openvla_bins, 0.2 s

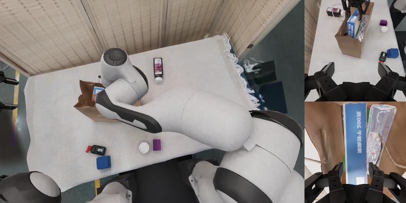R -193 -39 800, -26 29 92, -5 95 -31, 50. L -488 -25 605, 56 14 82, 21 93 -31, 85. Camera 1008, 0 -31 -95

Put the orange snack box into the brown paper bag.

128 128 128 128 128 128 150 128 128 128 128 128 128 255
